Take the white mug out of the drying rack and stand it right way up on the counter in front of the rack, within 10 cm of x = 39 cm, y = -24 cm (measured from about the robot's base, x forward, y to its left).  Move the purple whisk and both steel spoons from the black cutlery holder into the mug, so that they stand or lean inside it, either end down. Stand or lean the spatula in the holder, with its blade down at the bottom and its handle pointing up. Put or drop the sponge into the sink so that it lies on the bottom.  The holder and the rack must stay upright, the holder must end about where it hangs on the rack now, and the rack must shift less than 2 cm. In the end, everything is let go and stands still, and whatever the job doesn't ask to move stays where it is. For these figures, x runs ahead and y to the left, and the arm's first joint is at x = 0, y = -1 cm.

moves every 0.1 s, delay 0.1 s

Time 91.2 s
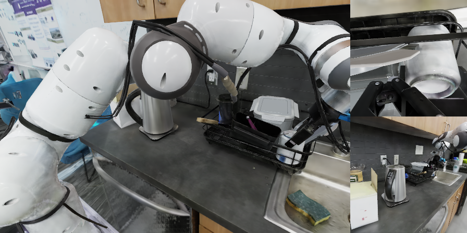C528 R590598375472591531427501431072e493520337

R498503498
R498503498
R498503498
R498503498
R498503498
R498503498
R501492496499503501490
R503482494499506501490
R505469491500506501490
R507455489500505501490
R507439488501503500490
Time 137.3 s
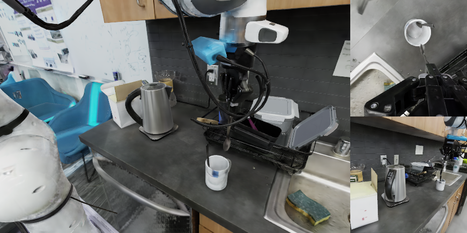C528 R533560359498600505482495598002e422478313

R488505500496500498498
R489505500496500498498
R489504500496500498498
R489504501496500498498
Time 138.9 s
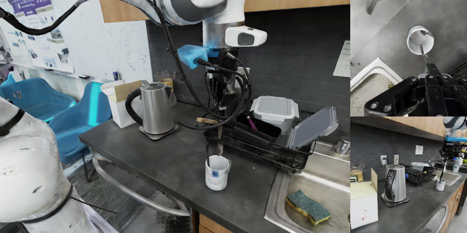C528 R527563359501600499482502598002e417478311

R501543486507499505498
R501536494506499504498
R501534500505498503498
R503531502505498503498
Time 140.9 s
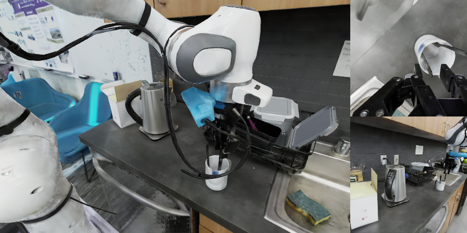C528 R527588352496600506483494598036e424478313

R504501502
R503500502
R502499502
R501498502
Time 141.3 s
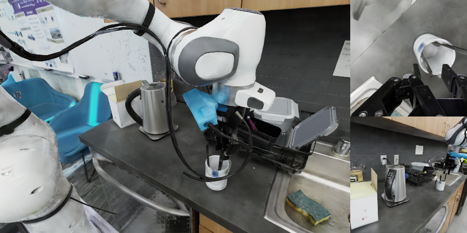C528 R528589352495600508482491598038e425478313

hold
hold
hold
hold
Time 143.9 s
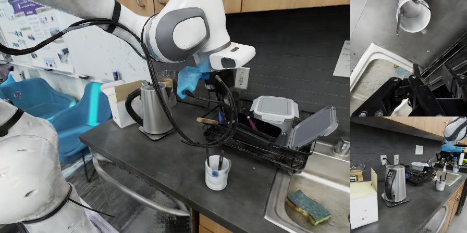C528 R536571364530596503505495600038e413478312

R535503536497511484500
R536501537498510485500
R538506536498509486500
R538509533499508487500
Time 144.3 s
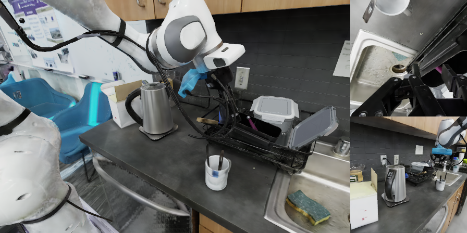C528 R543572374543590496516497599038e419478319

R533511526500506490500
R528516518500504493500
R524518511500502496500
R522518507
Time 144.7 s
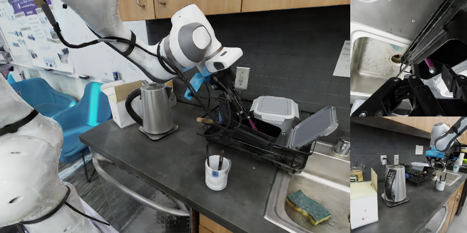C528 R551575380550586492522496597038e426478325

R517515506
R515513506
R513512506
R511511506
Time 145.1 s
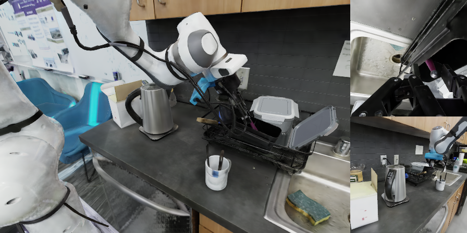C528 R554579380551586491524497597038e432478326

R511511506
R510511506
R510511506501498498500
R509510506501498498500
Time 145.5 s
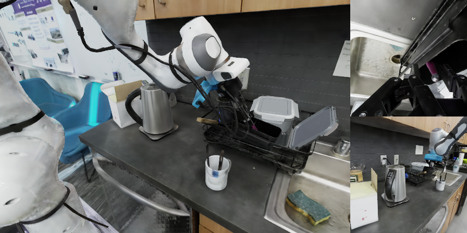C528 R556581380551586490524497597038e434479327

R508507506
R506505506
R505503506
R505502506
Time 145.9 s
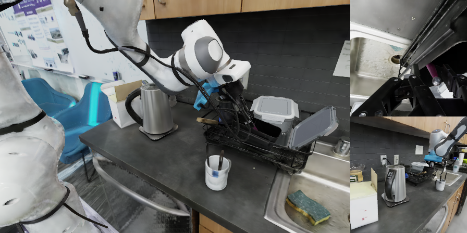C528 R557583380551585490524497597038e436479327

R504502506
R504503505
R502503503
R502502502
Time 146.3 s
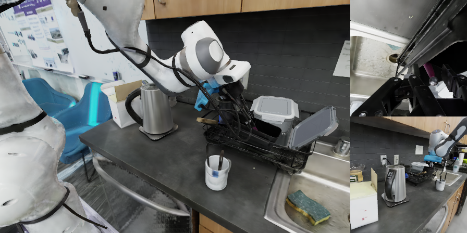C528 R558583381552585492523496597038e436479328

hold
hold
hold
hold
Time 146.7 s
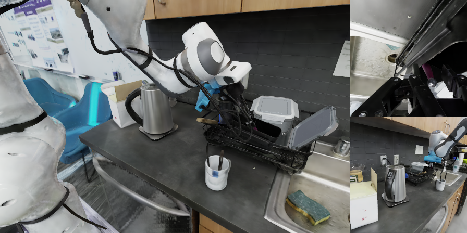C528 R559583382552585492522495597038e437479328

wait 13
R499499499500500500462
R499499499500500500462
R499499499500500500465
R499499499500500500475
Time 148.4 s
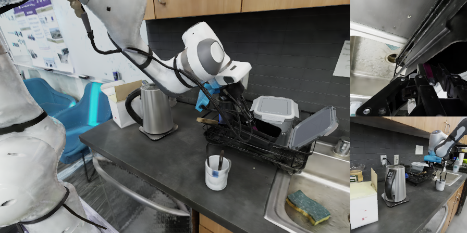C528 R559583382552585492522495597020e437479328

R499499499500500500486
R499500499500500500491
R499500499500500500491
R499500499500500500491
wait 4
R494489500
R490478501500500501491
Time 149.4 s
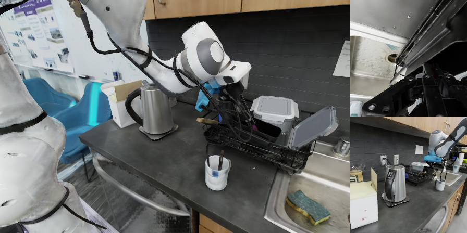C528 R558583382553585492522495597009e436479328

R492463500501500506491
R495452500501499511491
R502444500502499515491
R508441502503498516491
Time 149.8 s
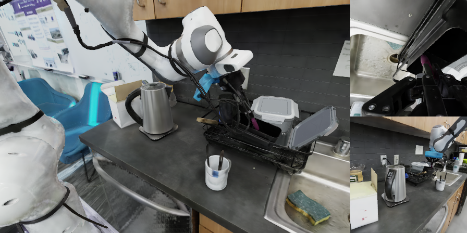C528 R557574381548587493524495597009e432478326

R512442504503497518491
R515445506504497519491
R506452497503495519491
R499460490503493519491
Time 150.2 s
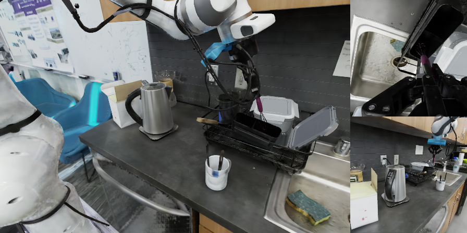C528 R557555378534594495525496597009e430478325

R487481484502492517491
R478497481502491514491
R471508480501490512491
R465517482501490510491
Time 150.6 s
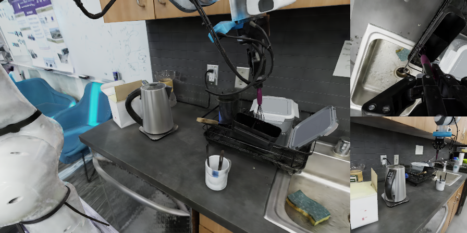C528 R554547371520598498520498598009e430478324

R460523484501490509491
R457527486501490509491
R466521492501493507491
R467521493502493507491
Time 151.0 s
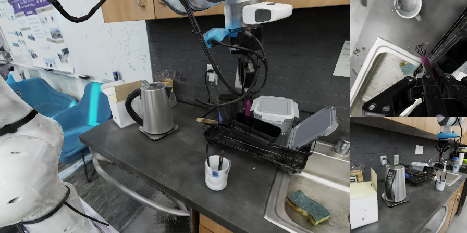C528 R544553365512599498512501599009e425477321

R468520494502493507491
R469521494502493507491
R472519494502493506491
R477514497502494505491
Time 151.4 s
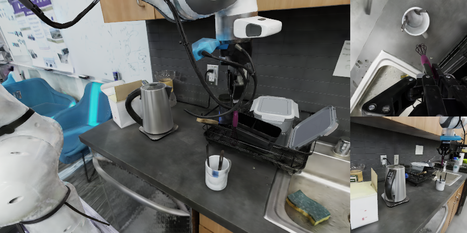C528 R536559362506600498507502600009e421477319

R481511499502495504491
R484509500502496504491
R486507501502496503491
R487507501502496503491
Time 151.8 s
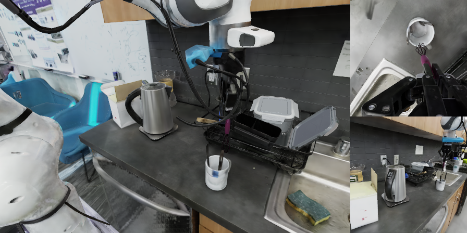C528 R531563360503600498503502600009e418478318

R488506502502497503491
R489505502503497503491
R490505502503497503491
R492504503503497503491
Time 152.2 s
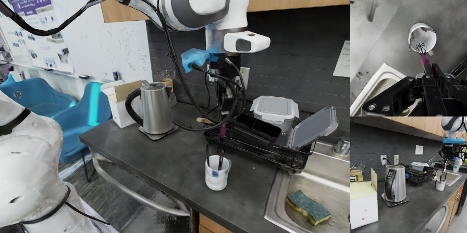C528 R528565359502600498502502600009e416478317

R494502503502497502491
R496501505502498502491
R497500505502498501491
R498499505502498501491
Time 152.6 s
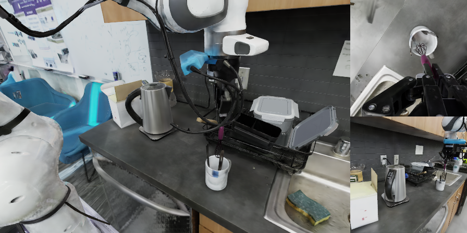C528 R527566358501600498501502600009e416478317

R498499505502498501491
R498499504
R499499503
hold
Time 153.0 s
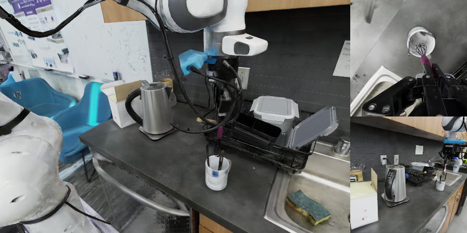C528 R527566359501600499499501600009e416478317

hold
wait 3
R503512503500500501491
R506525505499500502491
R506540505
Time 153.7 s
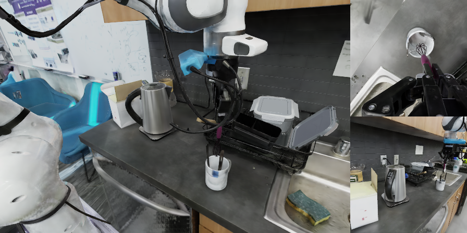C528 R526566360500600500499500600009e416478317

R508549505
R509542504
R508538503
R508532503
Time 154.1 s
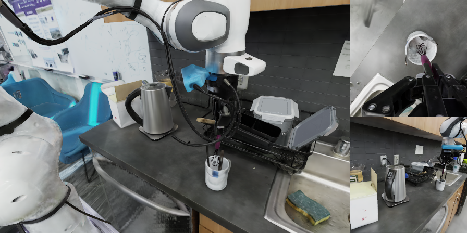C528 R526577361497600499498501600009e421477318

R507529503
R506526503
R506524502
R506521502
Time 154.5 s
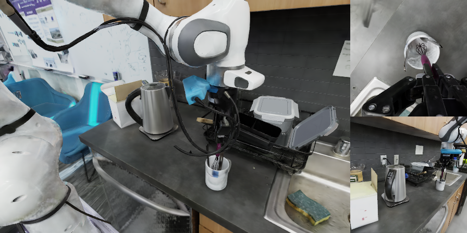C528 R527584361497600499498501600009e424477320

R506518502
R505517502500501499491
R505516502
R505516502
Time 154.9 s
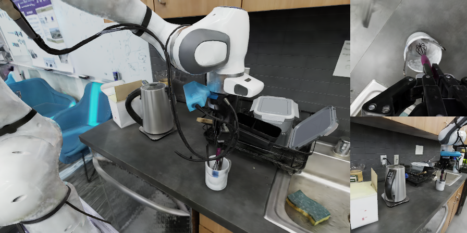C528 R527588361497600498498501600009e426477320

R506515503
R505512503500501498529
R505509503500501498529
R505507502500501498528
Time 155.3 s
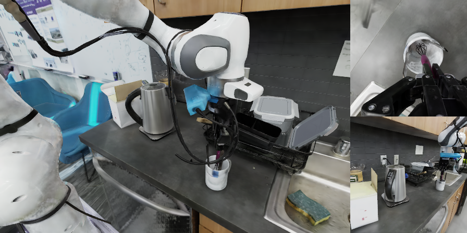C528 R527591361496600498498502600015e427478321

R505506502500501498518
R505506501500501498509
R505506501
R503506501
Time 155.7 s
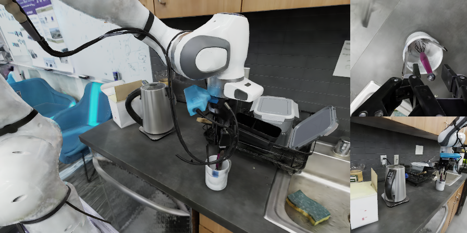C528 R528591361497600499498501600038e427478321

R502505501
R501503500
hold
hold
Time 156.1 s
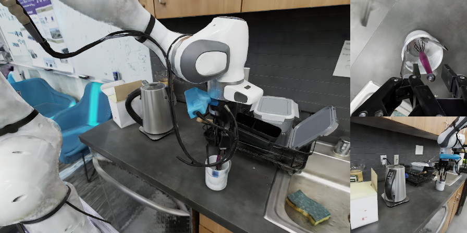C528 R528593362498600499499501600038e428478321

hold
hold
hold
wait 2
R500481500
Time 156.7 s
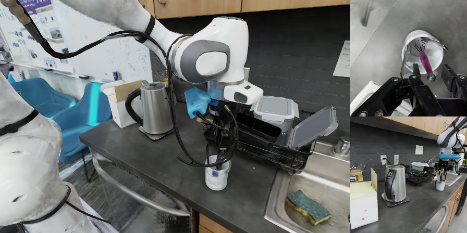C528 R528593362498600499499501600038e428478321

R500464500
R497457508502496496500
R492456515503492492500
R486469522505487488505
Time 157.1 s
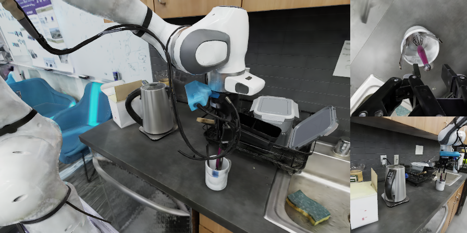C528 R530586363501600500498500600038e425478320

R481482526506483485505
R480493528506481482507
R478499528507481481500
R478500527507481481505
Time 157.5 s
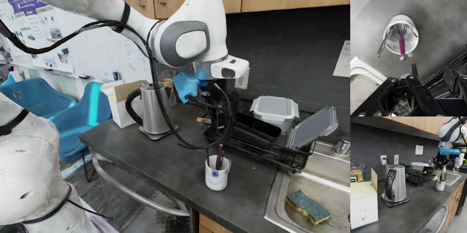C528 R527580372516598507484496599045e416478316

R479500526507481481500
R480499526507481481505
R481498526507481480500
R481498527507481480505
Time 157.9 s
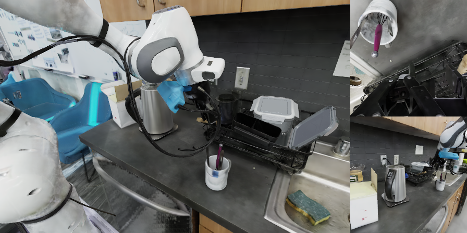C528 R523580382532593518466493594050e409479311

R481498526506481480500
R482498526506481481505
R483498526506481481500
R490505524504484483500
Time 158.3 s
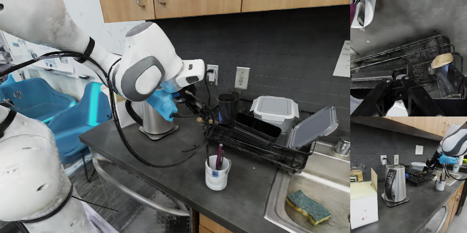C528 R518579392546583533448495585055e407480309

R498513521503487486500
R507521515501492492500
R513525512499495496500
R516525509498497498500
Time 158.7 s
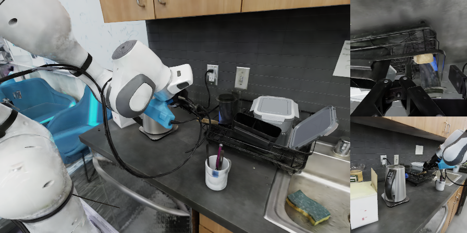C528 R515582399551574543438498579057e412479310

R516519507498498498500
R516514506498498499500
R515511506
R515509505
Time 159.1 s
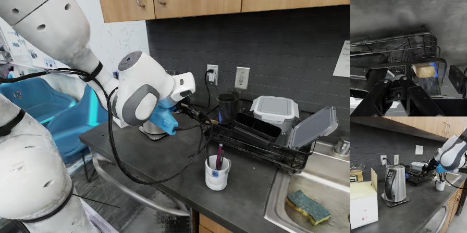C528 R517587400551574543438498578057e419478316

R514509505
R514509505
R514510504
R513508504
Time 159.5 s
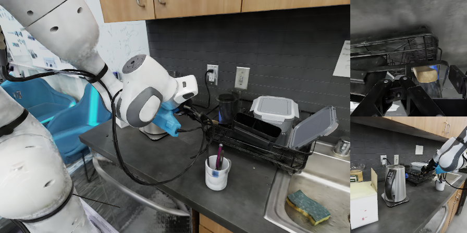C528 R519590402551575543437498578057e423477319

R511506502
R510503502
R509501501
R508500500
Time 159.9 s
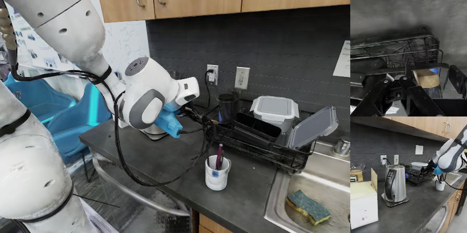C528 R520591402551575543437498578057e425477321

R508500500
R507501500
R505501500
R503501499
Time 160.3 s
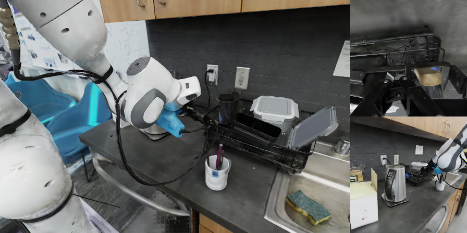C528 R521591403551575543436499577057e426478322

R502501499
hold
hold
hold
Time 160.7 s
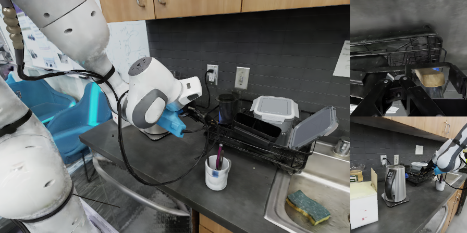C528 R522592403551575543436500577057e427478322

hold
R500499499500501500460
R500499499500501500460
R499499499500500500460
R499499500500500500460
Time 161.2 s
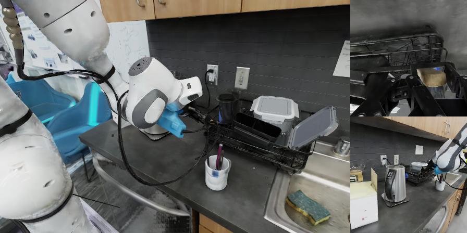C528 R522591402551575542437500577039e427478322

R498499500500500500466
R498499500500500500473
R498499500500500500473
R498499500500500500473
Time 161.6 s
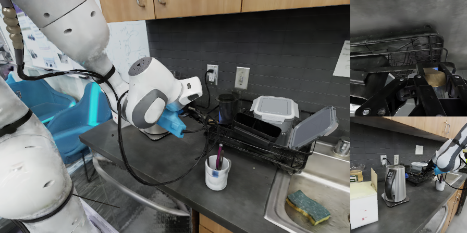C528 R522591402551575542437500577027e427478322

hold
hold
hold
hold
